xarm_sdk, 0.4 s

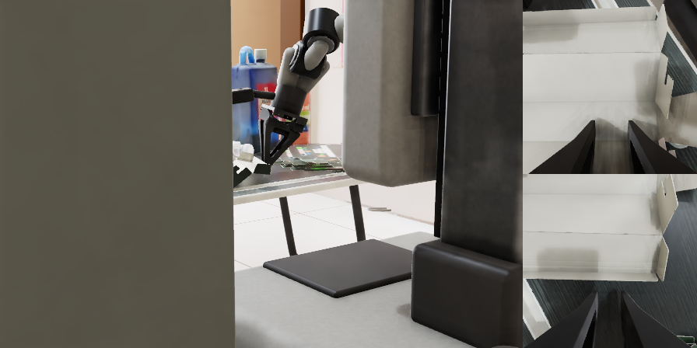R 473 -132 31, 11 32 -94, 93 -36 -1, 19. L 439 7 15, -24 -62 -74, -92 38 -2, 26. Camera -611 626 247, 81 -56 -18, -57 -82 0
right.set_servo_cartesian([473.1, -132.4, 31.0, -179.4, -19.7, 68.4])
right.set_gripper_position(175)
left.set_servo_cartesian([438.5, 7.3, 15.1, -178.2, -41.8, -113.7])
left.set_gripper_position(242)

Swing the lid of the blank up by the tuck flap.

right.set_servo_cartesian([473.9, -134.0, 19.9, -179.5, -24.0, 68.1])
right.set_gripper_position(184)
left.set_servo_cartesian([434.0, 7.9, 9.2, -179.6, -41.2, -112.3])
